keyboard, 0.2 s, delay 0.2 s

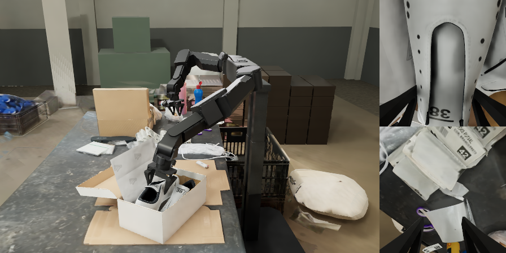R -83 654 2029, 12 99 0, -78 9 62, 49. L -127 684 1169, -25 96 -9, 90 20 -39, 70. Camera 811, 0 34 94, 100 0 0

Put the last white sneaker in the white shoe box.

R> d8 f2 s27 k2 q4 j2 L> f14 x39
